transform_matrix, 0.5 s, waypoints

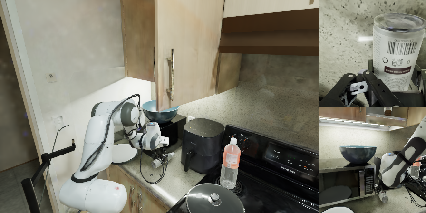R 602 173 43, 25 -3 -97, 12 99 0, 54. Camera -232 -530 858, 71 61 -33, 65 -76 0
matrix: -0.961 0.122 0.248 0.602 0.119 0.992 -0.026 0.173 -0.249 0.005 -0.968 0.043; gripper: 0.054

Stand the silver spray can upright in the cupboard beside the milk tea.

matrix: -0.960 0.115 0.254 0.588 0.111 0.993 -0.030 0.169 -0.256 -0.001 -0.967 0.065; gripper: 0.014
